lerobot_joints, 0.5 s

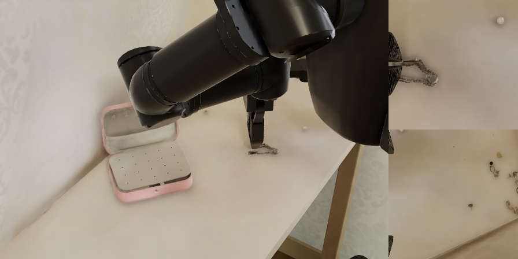R joints 36 -8 -4 -158 -5 83 7, 263 -229 92, 53 9 -84, 15 -99 -1, 92. L joints -46 27 -94 -114 -43 64 -82, 280 27 14, -1 -1 -100, -88 48 0, 3. Camera -561 733 964, 64 -42 -64, -55 -84 0
{"right_j1.pos": 36.3, "right_j2.pos": -8.1, "right_j3.pos": -3.7, "right_j4.pos": -158.4, "right_j5.pos": -4.9, "right_j6.pos": 83.0, "right_j7.pos": 7.5, "right_grip.pos": 100, "left_j1.pos": -45.8, "left_j2.pos": 26.8, "left_j3.pos": -94.2, "left_j4.pos": -114.4, "left_j5.pos": -43.3, "left_j6.pos": 64.3, "left_j7.pos": -81.6, "left_grip.pos": 3}

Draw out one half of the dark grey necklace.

{"right_j1.pos": 36.3, "right_j2.pos": -8.1, "right_j3.pos": -3.7, "right_j4.pos": -158.4, "right_j5.pos": -4.9, "right_j6.pos": 83.0, "right_j7.pos": 7.5, "right_grip.pos": 100, "left_j1.pos": -52.1, "left_j2.pos": 28.2, "left_j3.pos": -96.7, "left_j4.pos": -111.8, "left_j5.pos": -39.0, "left_j6.pos": 42.0, "left_j7.pos": -79.8, "left_grip.pos": 0}
